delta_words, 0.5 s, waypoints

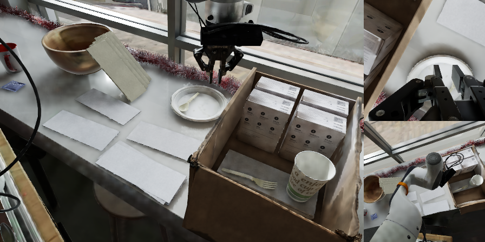R 105 383 601, 1 100 0, -100 1 -2, 22. Camera 603, 2 68 74, 100 -2 0

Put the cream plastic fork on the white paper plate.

R right 29 up 25 near 112 ccw 39 tipleft 1 close 1
